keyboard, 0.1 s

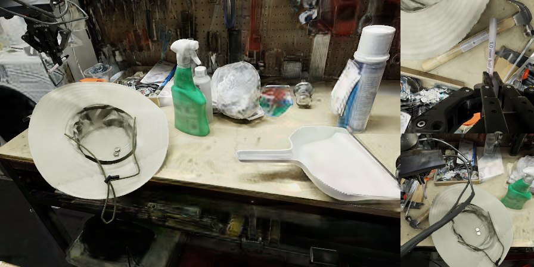R -439 218 741, 0 100 1, -100 0 -7, 7. Camera 430, -5 57 82, 100 9 0

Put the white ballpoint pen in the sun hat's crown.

> d5 r1 s5 q1 x7
